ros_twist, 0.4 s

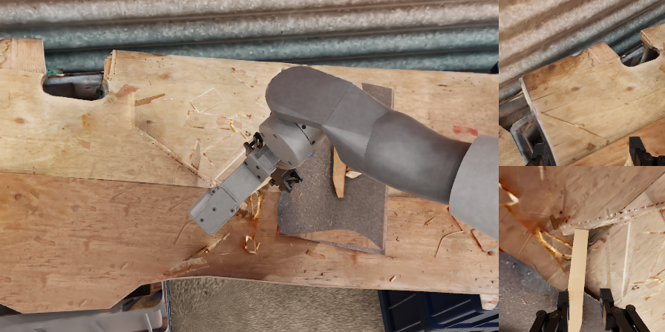R 479 -115 44, 19 3 -98, 70 70 16, 27. L 467 411 197, 74 -36 -57, -43 -90 1, 72. Camera 150 -2 845, 38 -10 -92, -4 -99 10

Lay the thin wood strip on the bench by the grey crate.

right_twist: {linear: {x: -0.005, y: 0.004, z: -0.025}, angular: {x: 0.05, y: -0.08, z: -0.32}}
right_gripper: {position: 0.028}
left_twist: {linear: {x: 0.000, y: 0.000, z: 0.000}, angular: {x: 0.00, y: 0.00, z: 0.00}}
left_gripper: {position: 0.072}
